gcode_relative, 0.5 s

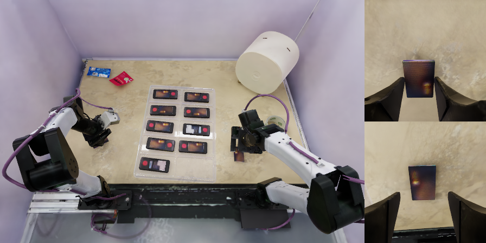R 200 -250 47, 34 -4 -94, -9 -100 1, 70. L 248 366 47, 17 -29 -94, -85 -53 1, 43. Camera -111 11 859, 48 -1 -88, 0 -100 1

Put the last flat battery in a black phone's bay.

T1 G91 G1 X0.7 Y-1.0 Z-0.5 A0.0 B0.2 C-0.3 S69.9
T2 G91 G1 X-42.7 Y-108.6 Z12.6 A0.1 B-0.2 C-16.0 S29.9
